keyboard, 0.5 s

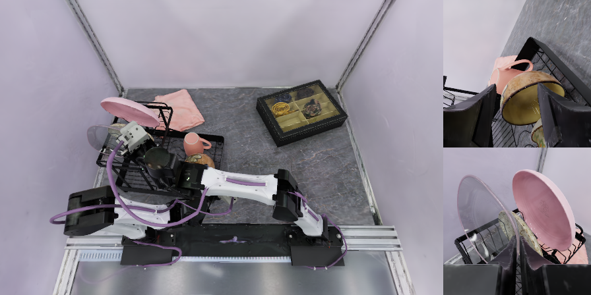R -277 591 377, -67 -7 74, 75 -10 66, 4. L -60 806 359, 40 11 91, 46 84 -30, 49. Camera 969, -2 87 50, 100 2 0

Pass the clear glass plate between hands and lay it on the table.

R> d25 r17 s7 j2 x4 L> x1
